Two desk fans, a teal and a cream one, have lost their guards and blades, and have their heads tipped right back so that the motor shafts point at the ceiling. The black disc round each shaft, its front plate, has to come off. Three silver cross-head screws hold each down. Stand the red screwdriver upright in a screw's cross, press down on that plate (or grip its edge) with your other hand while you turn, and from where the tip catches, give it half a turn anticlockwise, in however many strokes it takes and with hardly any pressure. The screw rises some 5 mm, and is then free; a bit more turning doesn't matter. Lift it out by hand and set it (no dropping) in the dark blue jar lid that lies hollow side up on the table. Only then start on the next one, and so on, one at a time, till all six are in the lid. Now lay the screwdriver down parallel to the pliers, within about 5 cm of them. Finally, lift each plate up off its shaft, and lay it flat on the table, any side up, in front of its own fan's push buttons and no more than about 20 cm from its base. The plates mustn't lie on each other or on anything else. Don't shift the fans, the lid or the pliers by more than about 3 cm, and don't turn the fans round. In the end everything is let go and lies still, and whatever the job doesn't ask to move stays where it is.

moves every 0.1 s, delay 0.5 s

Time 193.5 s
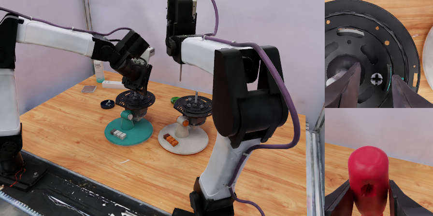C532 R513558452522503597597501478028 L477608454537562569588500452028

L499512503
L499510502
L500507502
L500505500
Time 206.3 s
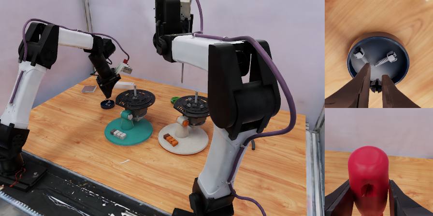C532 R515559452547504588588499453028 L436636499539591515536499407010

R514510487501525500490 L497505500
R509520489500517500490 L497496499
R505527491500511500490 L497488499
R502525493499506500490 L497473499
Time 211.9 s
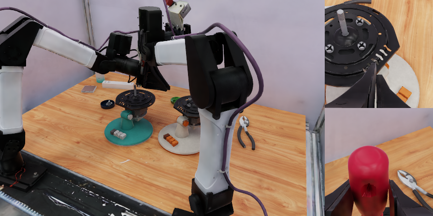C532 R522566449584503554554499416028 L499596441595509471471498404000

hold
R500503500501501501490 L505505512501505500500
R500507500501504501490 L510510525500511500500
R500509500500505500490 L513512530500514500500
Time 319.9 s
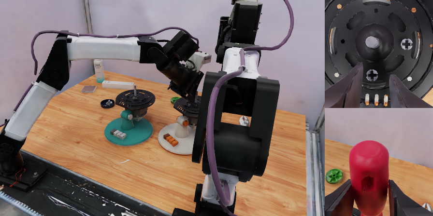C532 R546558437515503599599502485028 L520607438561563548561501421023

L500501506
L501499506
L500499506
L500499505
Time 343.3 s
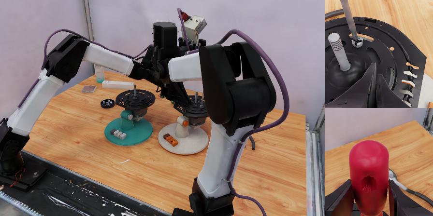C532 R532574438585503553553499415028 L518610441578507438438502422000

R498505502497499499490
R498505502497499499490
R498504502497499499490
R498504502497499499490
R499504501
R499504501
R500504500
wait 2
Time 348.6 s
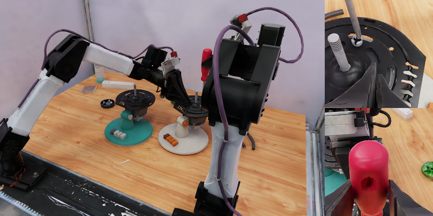C532 R532573437430503571571505570028 L518610441578507438438502422000

R499481500506523495490
R501487500506527496490
R504490502505529496490
R507491504505531496490
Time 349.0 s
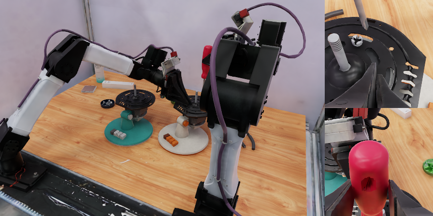C532 R533570437434505575575510566028 L518610441578507438438502422000

R510490505505532496490
R511489504506533496490
R514487503506534496490
R515486502507534496490
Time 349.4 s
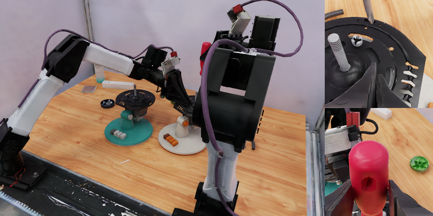C532 R530568436449506586586508550028 L518610441578507438438502422000

R517484502507535496490
R518483501508535496490
R519482500508535496490
R521481498509536496490
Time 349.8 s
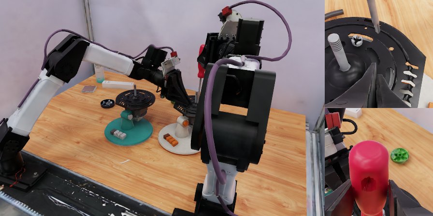C532 R529570437472509596596507527028 L518610441578507438438502422000

R522479496509536497490
R522477495510537497490
R522476495510537498490
R522476496511537498490
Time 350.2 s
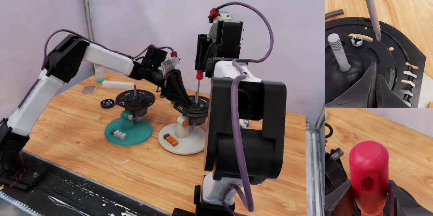C532 R528572437498512599600504502028 L518610441578507438438502422000

R521475497511537499490
R520469497513537499490
R519466495514537500490
R519468494514537500490
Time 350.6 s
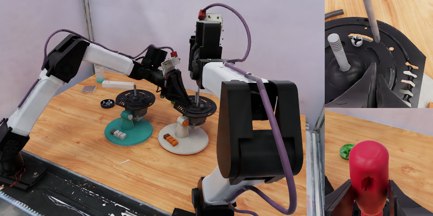C532 R528573437525513596597498475028 L518610441578507438438502422000

R517469492514536501490
R516471491514535502490
R513473490514533502490
R511475491514527503490
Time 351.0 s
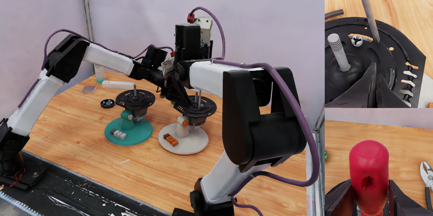C532 R528576438550513585586492450028 L518610441578507438438502422000

R509477491514522503490
R507479491513515503490
R505481492512510504490
R502481494510507503490
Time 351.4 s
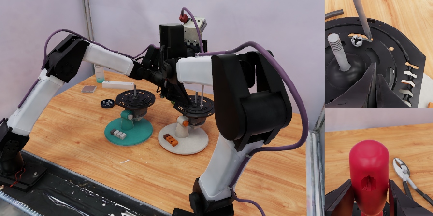C532 R530575438573508568569490428028 L518610441578507438438502422000

R501483495509505503490
R500483497509504503490
R500483497508503503490
R499484498508502503490
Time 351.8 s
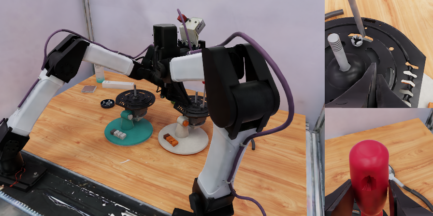C532 R532575437582505557557493418028 L518610441578507438438502422000

R499484498508502503490
R499484498507502502490
R500486499506502502490
R500488500505501502490
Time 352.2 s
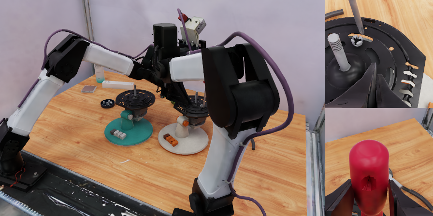C532 R532575437583505556556494417028 L518610441578507438438502422000

R500493500503500501490
hold
hold
R500502499
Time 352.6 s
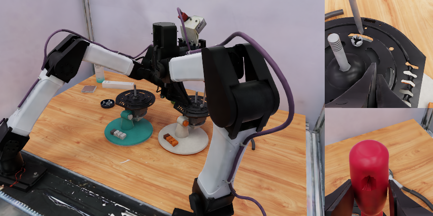C532 R532572436584503554554499416028 L518610441578507438438502422000

R500503499
R500503499
R500503499
R500502499
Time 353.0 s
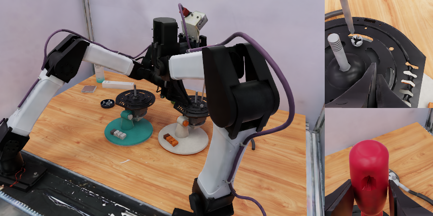C532 R532570437584503554554502416028 L518610441578507438438502422000

R500503499
R500502499
R500502499
R501502499
R500503499
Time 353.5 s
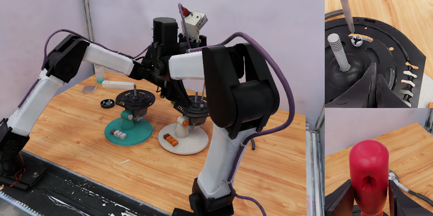C532 R532570436584502554554502416028 L518610441578507438438502422000

R500504500
R500503500
R500502501
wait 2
R500502501
R500502501
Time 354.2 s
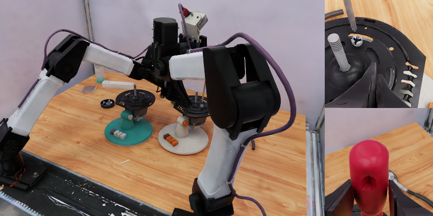C532 R532571436584503554554501416028 L518610441578507438438502422000

R500503502499500500490
R500504502
R499504503
R499504503499500499490
R499504503
R499504503
R499503503
R499502504
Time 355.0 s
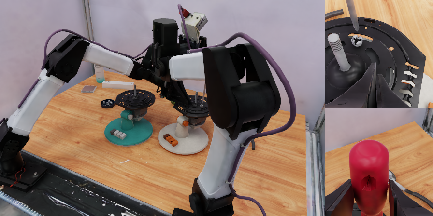C532 R532571436584503554554500416028 L518610441578507438438502422000

R499502504
R499502504
R499503503
R499502502
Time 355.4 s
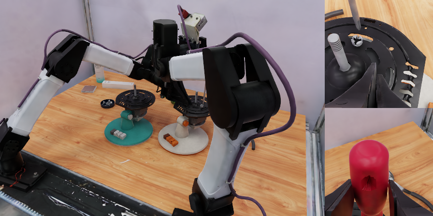C532 R532572436584503554554498416028 L518610441578507438438502422000

hold
hold
hold
hold
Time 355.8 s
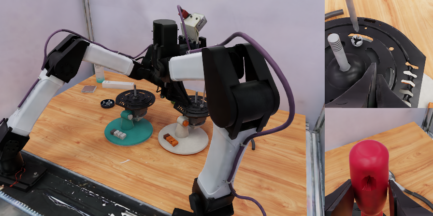C532 R532572436584503554554499416028 L518610441578507438438502422000

R499501501
R499502501
R499503502
R499502501499500500490
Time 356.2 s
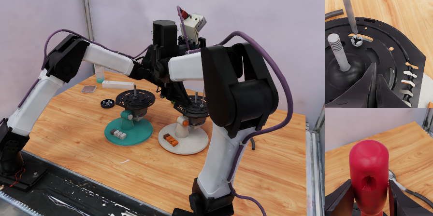C532 R532572437584503554554499416028 L518610441578507438438502422000

R499502501
R499502501
R499503501
R499503501498500500490
R499503501
R499504502
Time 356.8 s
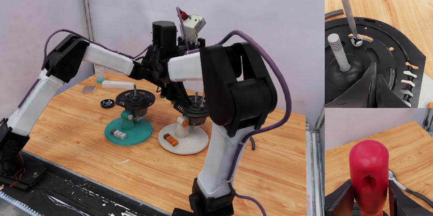C532 R532573437584503554554498416028 L518610441578507438438502422000

R499505503498500499490
R499505502
R499503502
hold
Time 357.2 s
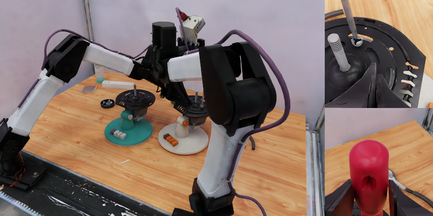C532 R532574437584503554554497416028 L518610441578507438438502422000

hold
hold
hold
hold
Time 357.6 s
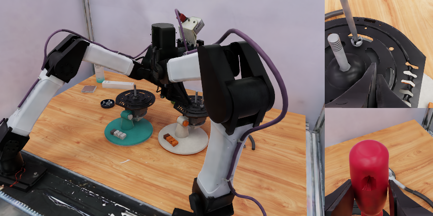C532 R531575438584503554554496416028 L518610441578507438438502422000

R500503500498498500490
R500505501498496500490
R499507501496490500490
R499509501495483500490
R499511500495476501490
R498511500496472501490
R497512501495470502490
R496513501494469501490
R495514501493469501490
R494515500493468501490
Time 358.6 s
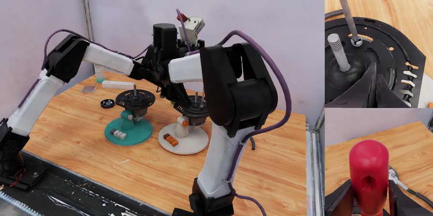C532 R531575438578504562562496422028 L518610441578507438438502422000

R493516500493468502490
R493517499493468502490
R492517498494468502490
R491517498494467502490
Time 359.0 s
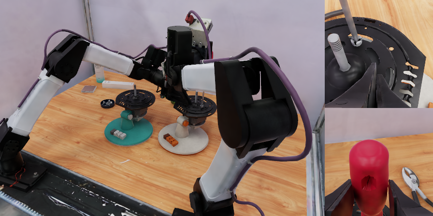C532 R532575438558505581581498442028 L518610441578507438438502422000

R490517497494467502490
R490517496494467502490
R490516495495468502490
R489515494495468502490
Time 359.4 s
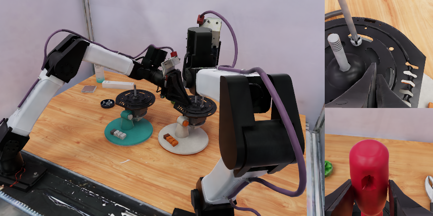C532 R533574439533506594594500467028 L518610441578507438438502422000

R489514495496468502490
R490513495496467502490
R490511495496467501490
R490510495496467501490
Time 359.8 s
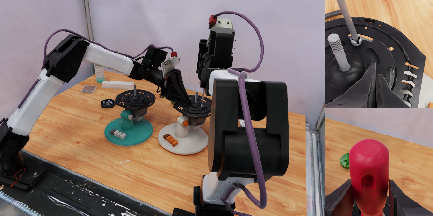C532 R533574439504506600600502496028 L518610441578507438438502422000

R490509494497468501490
R491508493497468501490
R492507492498468501490
R492506492498468501490
